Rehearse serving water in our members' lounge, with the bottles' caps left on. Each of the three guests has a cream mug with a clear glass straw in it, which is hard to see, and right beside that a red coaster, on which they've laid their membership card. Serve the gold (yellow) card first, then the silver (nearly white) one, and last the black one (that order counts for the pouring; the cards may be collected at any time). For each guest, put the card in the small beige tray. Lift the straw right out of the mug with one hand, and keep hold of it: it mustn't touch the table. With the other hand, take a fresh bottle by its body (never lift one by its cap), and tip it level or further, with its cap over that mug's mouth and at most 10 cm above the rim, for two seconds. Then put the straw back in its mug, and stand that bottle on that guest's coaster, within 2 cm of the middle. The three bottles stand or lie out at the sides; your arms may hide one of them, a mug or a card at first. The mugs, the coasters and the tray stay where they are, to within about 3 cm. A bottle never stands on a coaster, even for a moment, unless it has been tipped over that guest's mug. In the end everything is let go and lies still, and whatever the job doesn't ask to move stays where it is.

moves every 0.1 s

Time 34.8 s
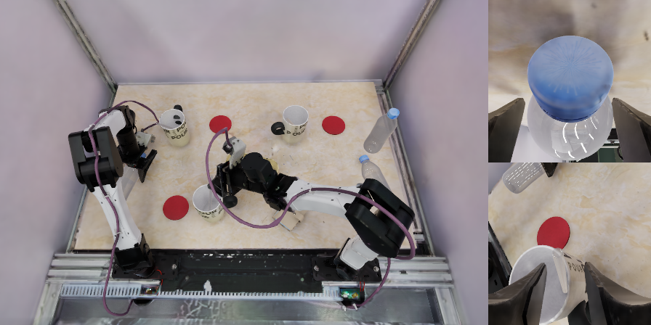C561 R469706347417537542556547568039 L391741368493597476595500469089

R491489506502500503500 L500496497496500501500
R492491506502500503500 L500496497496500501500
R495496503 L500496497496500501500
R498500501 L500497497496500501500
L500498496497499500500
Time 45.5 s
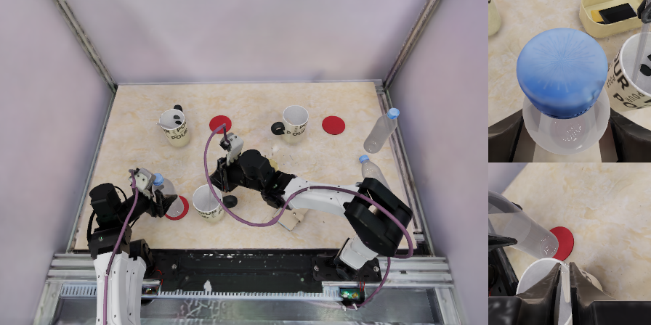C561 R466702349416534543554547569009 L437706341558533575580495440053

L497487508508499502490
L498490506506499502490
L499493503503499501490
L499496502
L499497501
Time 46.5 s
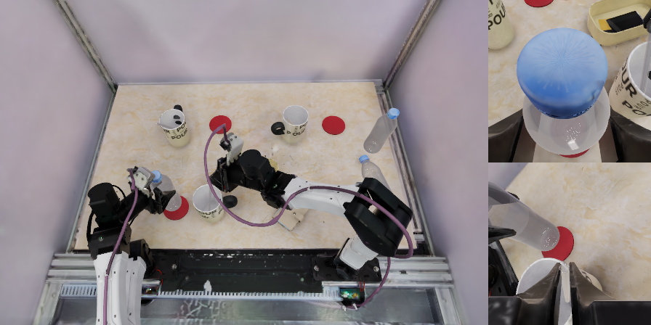C561 R466702349416534543555547569009 L436704343556530577581500441053

hold
hold
hold
hold
L501502499
L500502499
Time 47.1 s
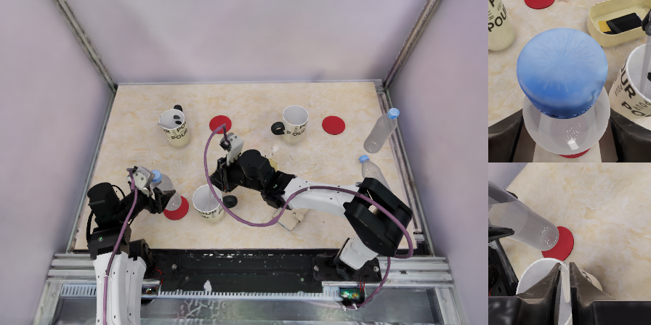C561 R466702349416534543555547569009 L437703343556529577581500441053

hold
hold
hold
hold
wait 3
R500501500499500500531 L501508500501501500490
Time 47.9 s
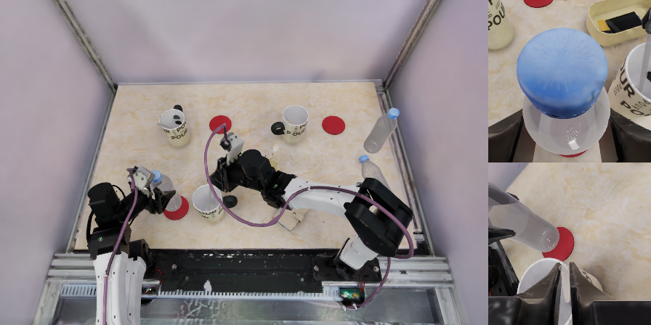C561 R466701349416533543554547570010 L437703343556530577581500441053

R500501500499500500531 L501516501502501499490
R500501500499500500527 L501519501
L500523501
L500519501
L499514502
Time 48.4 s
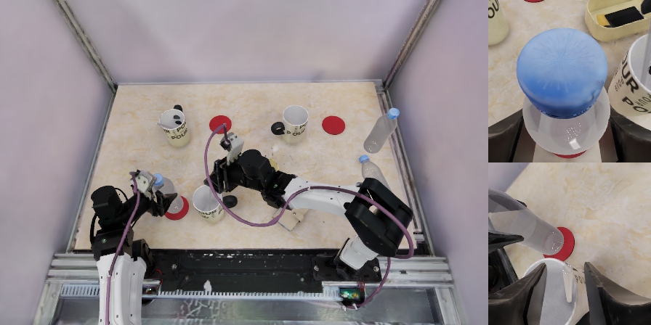C561 R466701349416533543554547569038 L437708342557529577580499440053

L499511501
L500511501501500500490
L499510501
L500510501
L500509501
L499509501
L499509501
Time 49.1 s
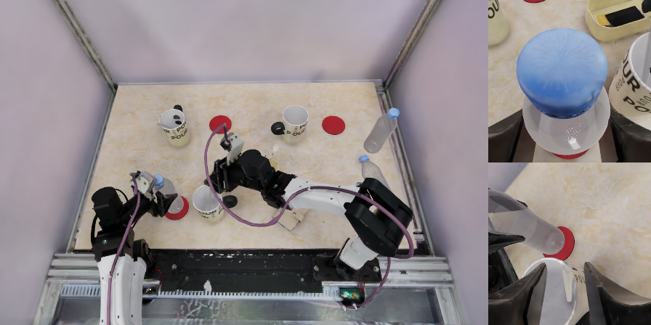C561 R466702349416534543555548569038 L437708342557529577580500440053

L500509501
L500508501
L500504501
hold
hold
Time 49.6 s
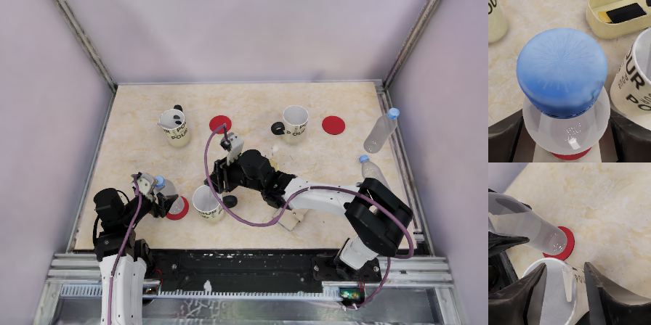C561 R466702349416534543555548569038 L437711343557528577580500440053

hold
hold
hold
hold
R524490497499501497540 L499501500499500500537
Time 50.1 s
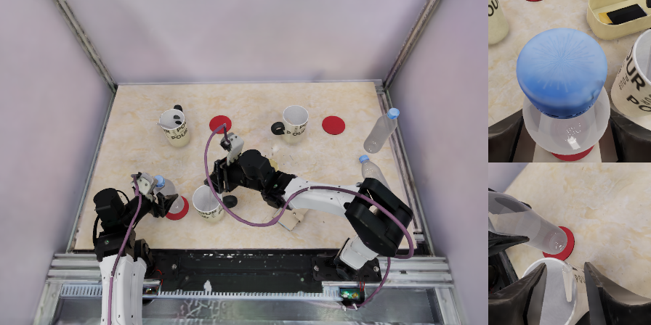C561 R466702349416534543555548569038 L437710343557528577580501440053

R548480494498501495540 L499501500499500500537
R573477503500507494540 L500501500499500500530
R586479515503513494514 L500505498497500499500
R590498526504518490509 L499487486494502498500
R589518530502521486500 L499467475492504496500
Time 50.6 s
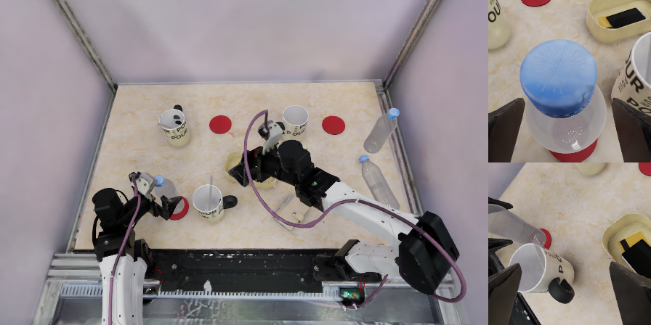C561 R494690354425533558566544560089 L436707343557527578580501440089

R587527532501522485500 L496448477493503498500
R586525532502523485500 L498443482495504499500
R586519531504523486500 L511456504493507501500
R587514531505524486500 L519465524492508503500
R587512530505525486500 L538470542494507502500
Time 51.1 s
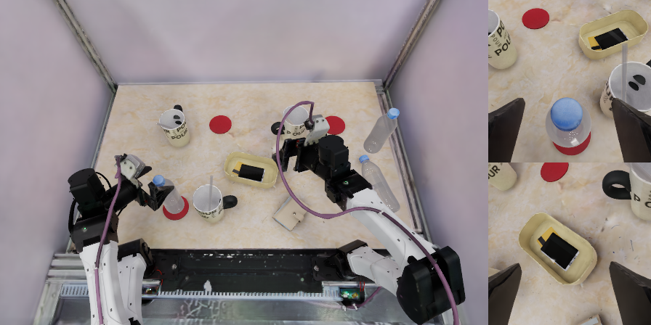C561 R525695366450539577586534538089 L437687342562528573576501435089

R588511529504525485500 L546467555498502501500
R588511527504525485500 L554472561502494498500
R590510526503525485500 L558474564505489495500
R590509524503525485500 L559482563507486493500
R590506525503525485500 L559485562509484492500
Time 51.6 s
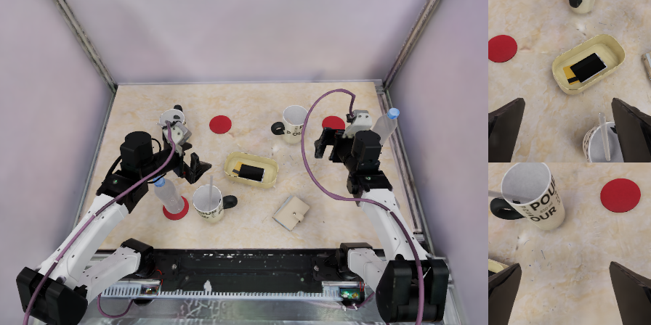C561 R564698376490541591598519502089 L467685360570535561567496426089

R589503524504524486500 L560487560511483490500
R590498524505524486500 L562483557514482489500
R584492524506521486500 L564482556515481487500
R578487524507519486500 L565482555516481485500
R560483522507514488500 L565484553516480484500
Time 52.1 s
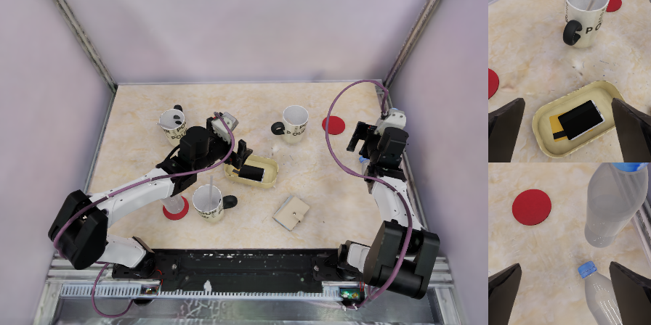C561 R593704381519543588597508475089 L492693374566530569573496432089

R546482519507510490500 L564485550516480483500
R531482515506507492500 L559486544515481483500
R524484513505505493500 L553487538515482484500
R518485510504504494500 L538486530512485486500
R515487509503503495500 L527485524510488489500
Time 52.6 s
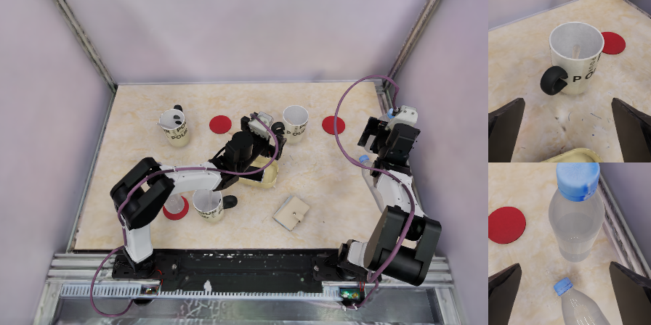C561 R605703384530540587594503466089 L520700387558513581582495442089

R511488507503502496500 L516483517508491491500
R509488507503501496500 L512483514506493493500
R507489507503501497500 L508487509504495495500
R507489507503501497500 L506491505503496497500
R507490506503501497500 L504493503502497498500
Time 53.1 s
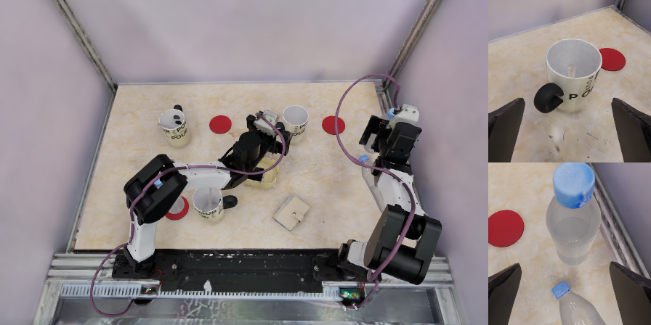C561 R605701385530539587594502466089 L524699390555507583583493445089

R506492505502501497500 L502492503502497498500
R506493504502501497500 L502492503502497498500
R505494504 L502491503502497498500
R503495502 L501492503501497498500
R502498501 L501493502501497499500
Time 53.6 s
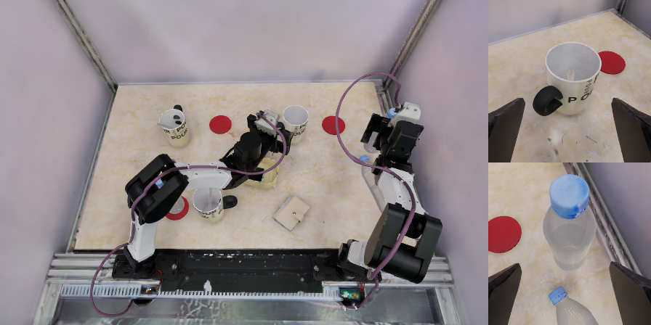C561 R607700386532537587594501465089 L524698391554505584584493446089

L500495502
hold
hold
L499502500
L500503500
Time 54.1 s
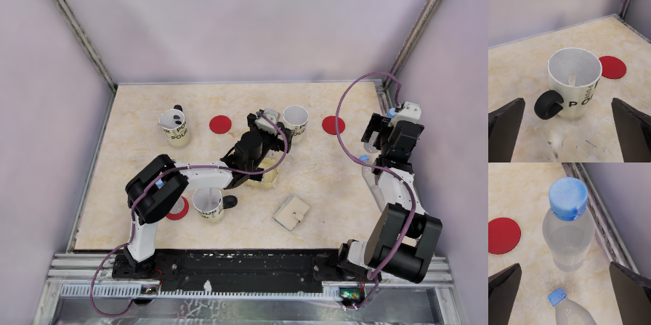C561 R607699386532536587594500465089 L524696391553504585585493448089

L500503499
L500503499
L500503499
L500502499
L500503499
L500503499
R506508514501500500500 L510505511499501501460
R513516529503500500500 L521508522499501501460
R515522534 L522510526499501501460
R512520531502499500500 L516513523499500501487
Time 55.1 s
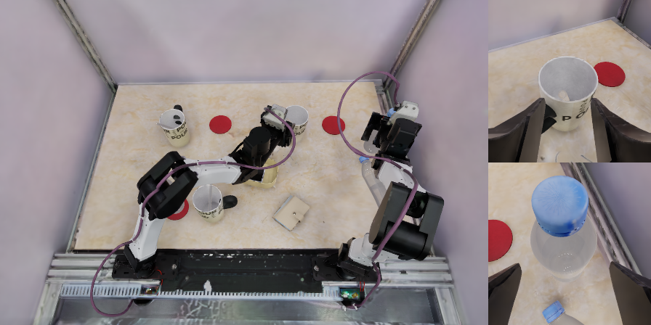C561 R611708392533540586593500464089 L531698396553504585585493448043

R506507523504499499500 L508511516499501501492
R504496521505499498500 L504505515
R502495517505499499500 L502500514
R501499513503499499500 L500499513
R500502510 L499499511
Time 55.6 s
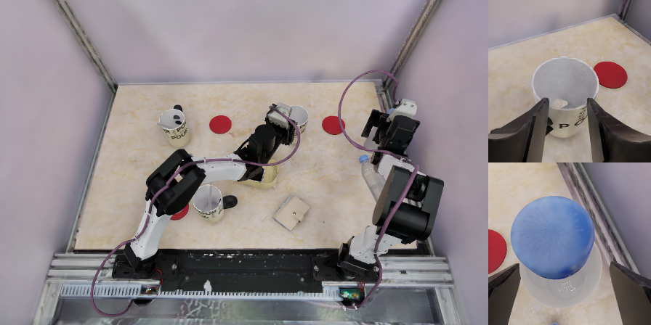C561 R613711398533538586593500464089 L534701400553504585585493447039

R499502508 L499500509
R498500507 L498500507
R498498506 L497500506
R498497505 L496499505
R498496504 L496499506
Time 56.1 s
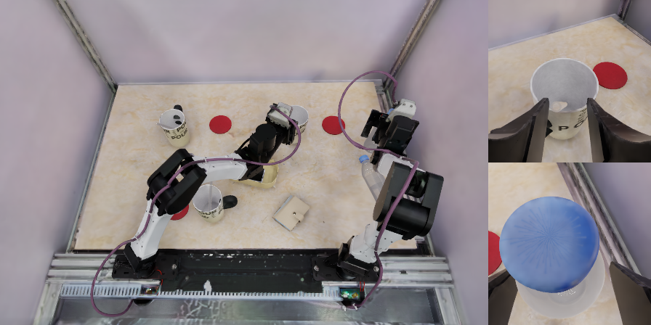C561 R614713399533538587593500464089 L534701400553504584585493447039

R497496503 L496499506
R497497503 L496499505
R497497503 L498499503
R498497502
R499498502 L502499499
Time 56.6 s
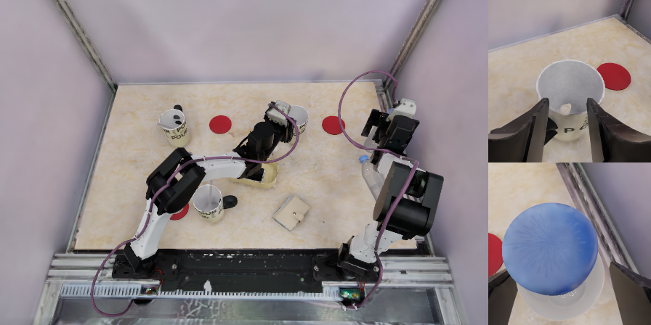C561 R614712399533537587593500464089 L533701402553505585585493447039

L501499499
hold
hold
hold
hold
R499501500499499501460 L500500499500499500461
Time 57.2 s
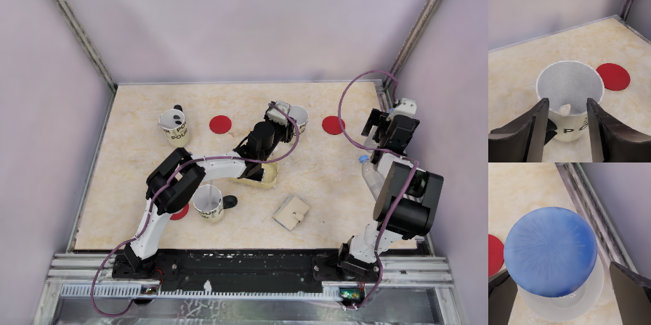C561 R614712399533536587593500464084 L533701402553504584584493447032

R499501500499499501460 L500500499500499500461
R499500500499499501463 L500500499500499500475
R499501499499500501485 L500500499500499500492
R499501499499500501487 L501500499500500500492
R499501499499500501489 L500500500500500500492
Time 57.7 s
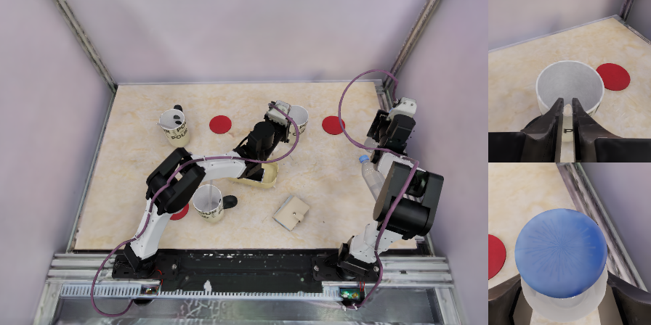C561 R614711400533536587593500464054 L533701402553504584584493447009

R499501499499500501489
R499501499500500501489
R497486496494500496490 L497481496499500502492
R494471493489500492490 L493461492497500503492
R483462495481497478490 L490442489497500504492
